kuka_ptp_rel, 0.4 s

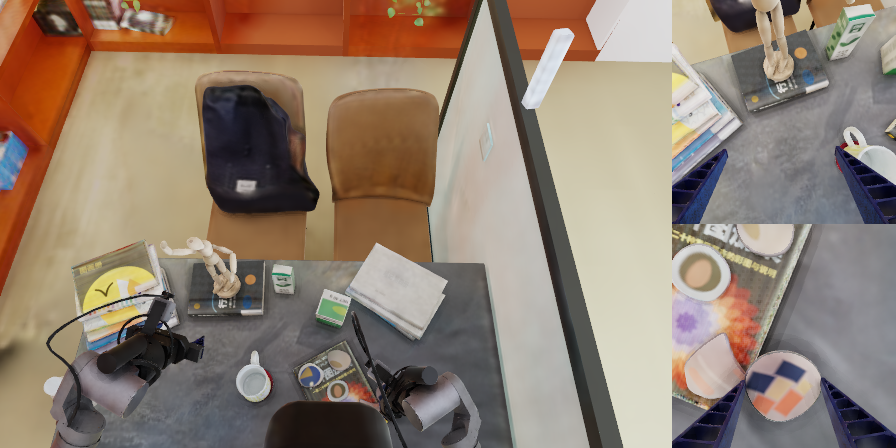R joints 2 -31 15 -130 -33 90 -111, 251 -180 49, 21 28 -94, 79 -61 0, 70. L joints 3 53 23 -140 59 89 77, 348 319 243, 57 -14 -81, -26 -96 -2, 103. Camera 80 -27 1278, 47 -1 -88, 1 -100 1

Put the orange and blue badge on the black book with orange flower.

R: PTP_REL {A1 -2.43, A2 -1.16, A3 18.46, A4 -3.61, A5 1.69, A6 -5.45, A7 -6.22}
R: GRIP(55.4)
L: GRIP(103.0)
